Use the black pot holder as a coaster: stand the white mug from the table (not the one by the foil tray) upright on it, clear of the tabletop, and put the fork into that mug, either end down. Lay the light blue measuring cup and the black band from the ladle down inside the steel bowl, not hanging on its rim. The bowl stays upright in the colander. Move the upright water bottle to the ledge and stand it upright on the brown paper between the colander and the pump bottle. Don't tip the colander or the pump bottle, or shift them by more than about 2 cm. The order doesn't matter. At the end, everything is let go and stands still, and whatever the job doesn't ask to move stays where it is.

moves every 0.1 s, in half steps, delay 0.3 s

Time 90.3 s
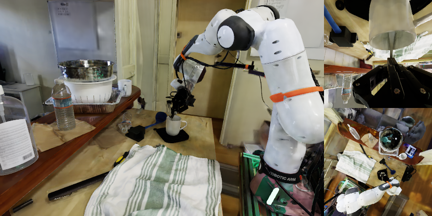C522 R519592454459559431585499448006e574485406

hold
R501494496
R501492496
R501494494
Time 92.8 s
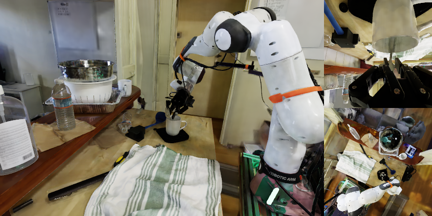C522 R519593455458559431585500448025e573487407

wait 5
R509488518500500500506
R520474534500500500506
R532438555500500500523
R542406569500498498517
R536386558500498498540
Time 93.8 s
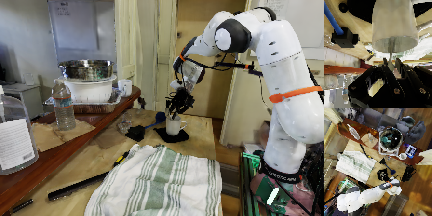C522 R519593456458559431585500448030e573486407

R527378542501498496533
R515400519501498496536
R507422505499496494527
R504456499499496494519
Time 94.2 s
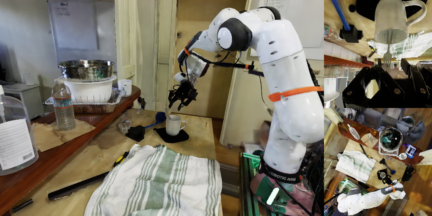C522 R524581464456558432585502447056e577485410

R505482497500496492510
R505496497500496492500
R505502497498496491500
R505502497497496493500
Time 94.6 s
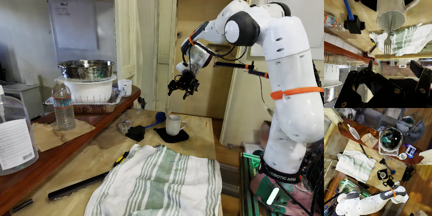C522 R524569466455558432585503447088e582482408

R505502497499496494500
R502502500499498494500
hold
R500502502
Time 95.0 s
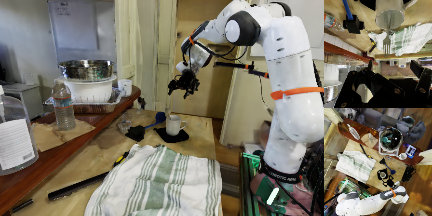C522 R525569466456558431585502447088e582482408

R499504504
R501506504
R501506504
R502504502
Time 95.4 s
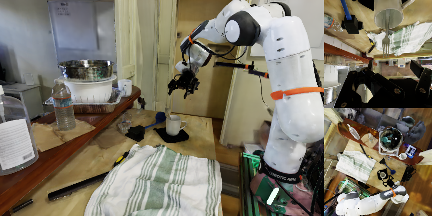C522 R525568465458559431585500448088e582482408

hold
hold
hold
hold
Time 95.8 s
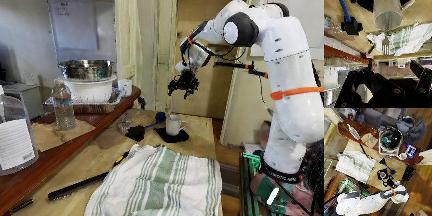C522 R525569466458559431585499448088e581482408

hold
hold
hold
hold
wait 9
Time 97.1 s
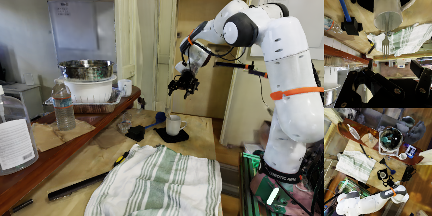C522 R525569466458559431585499448088e581482408

hold
hold
hold
hold
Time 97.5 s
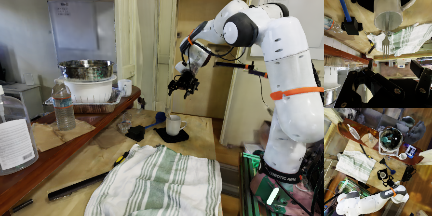C522 R525569466458559431585499448088e581482408

hold
hold
hold
hold
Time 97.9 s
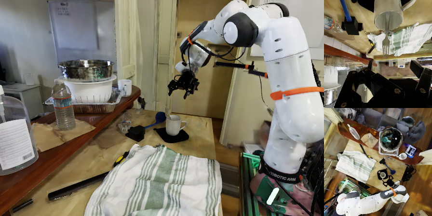C522 R525569466458559431585500448088e581482408

done
